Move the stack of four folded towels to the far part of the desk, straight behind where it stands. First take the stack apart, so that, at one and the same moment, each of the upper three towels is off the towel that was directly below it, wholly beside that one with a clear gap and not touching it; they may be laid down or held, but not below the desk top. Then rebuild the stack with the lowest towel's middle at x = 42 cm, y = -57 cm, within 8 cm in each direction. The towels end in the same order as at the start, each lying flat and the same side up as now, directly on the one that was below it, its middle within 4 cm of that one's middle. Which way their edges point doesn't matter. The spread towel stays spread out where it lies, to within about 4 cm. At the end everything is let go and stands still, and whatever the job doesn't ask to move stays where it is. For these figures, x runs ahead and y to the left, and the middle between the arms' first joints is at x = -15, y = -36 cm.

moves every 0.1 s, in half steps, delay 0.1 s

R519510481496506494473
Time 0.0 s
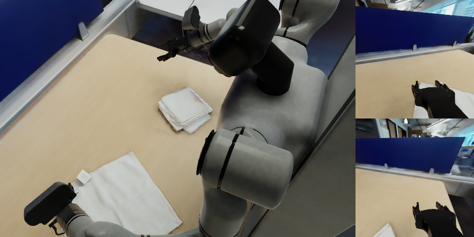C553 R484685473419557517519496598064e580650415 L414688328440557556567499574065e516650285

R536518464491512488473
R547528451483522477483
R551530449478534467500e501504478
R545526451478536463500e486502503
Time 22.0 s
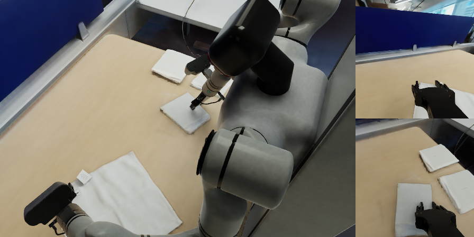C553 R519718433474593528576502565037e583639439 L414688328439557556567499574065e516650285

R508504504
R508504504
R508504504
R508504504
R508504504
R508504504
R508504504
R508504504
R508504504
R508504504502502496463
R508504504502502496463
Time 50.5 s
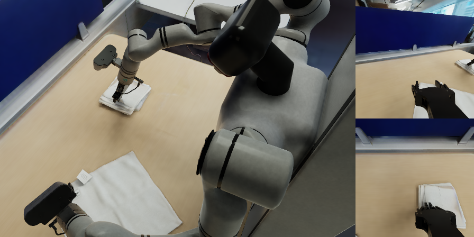C553 R442709434465593516542500591009e522622424 L414688328439557556567499574065e516650285

hold
hold
hold
hold
R500496500500500500529
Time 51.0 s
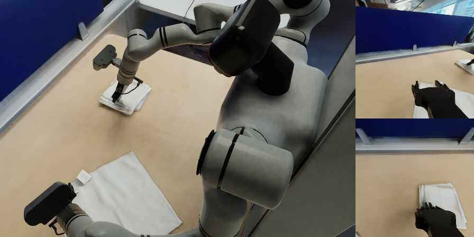C553 R442709434465593516541500591009e522622424 L414688328439557556567499574065e516650285

R500492500500498500529
R500474500500500500522
R504460502500500500506
R514436497
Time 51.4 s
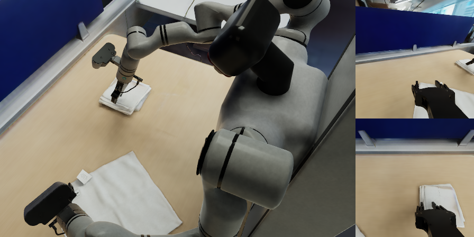C553 R442704433465592515540501592036e523621427 L414688328439557556567499574065e516650285

R528420495
R540426494
R548438489
R544454490
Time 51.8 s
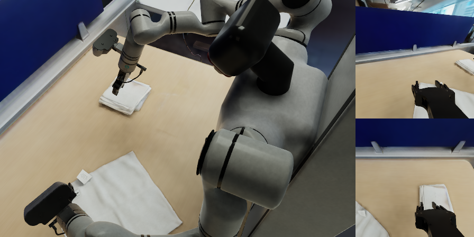C553 R449689430465592515540501591037e526621433 L414688328439557556567499574065e516650285

R536464490
R520482497
R508496502
R504502504
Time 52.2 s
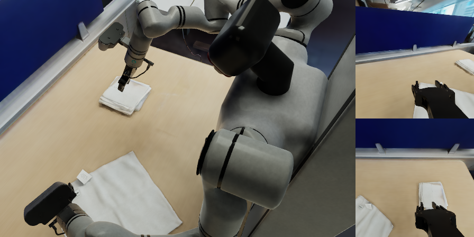C553 R453684428465592515540500592037e528621436 L414688328439557556567499574065e516650285

hold
hold
hold
hold
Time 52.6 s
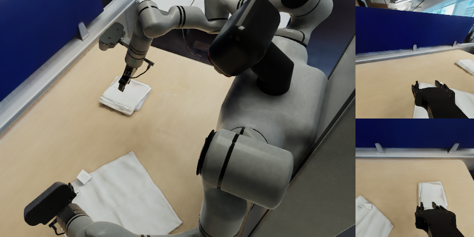C553 R453684428465592515541500591037e529621436 L414688328439557556567499574065e516650285

hold
hold
hold
hold
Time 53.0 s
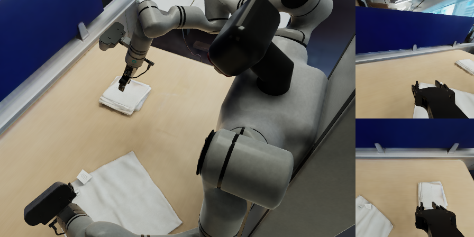C553 R453684428465592515541500591037e529621436 L414688328439557556567499574065e516650285

hold
hold
hold
hold
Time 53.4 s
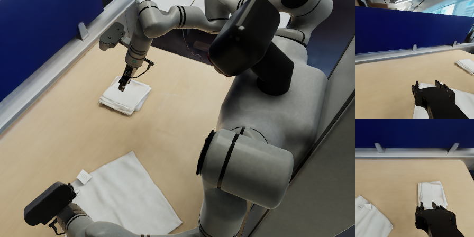C553 R453684428465592515541500591037e529621436 L414688328439557556567499574065e516650285

done
